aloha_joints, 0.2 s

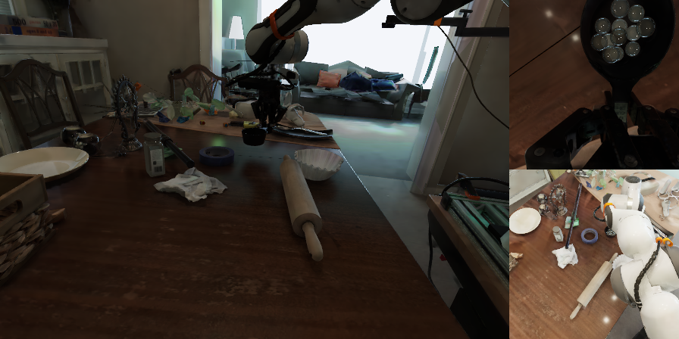R joints -9 54 -35 -74 32 118 65, 621 -404 64, 0 1 -100, 92 -40 -1, 23. Camera 459 529 326, 19 -89 -41, -97 -23 6
[-0.158, 0.940, -0.608, -1.299, 0.561, 2.067, 1.129, 0.26]

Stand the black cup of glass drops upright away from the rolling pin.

[-0.163, 0.989, -0.597, -1.284, 0.576, 2.104, 1.156, 0.00]
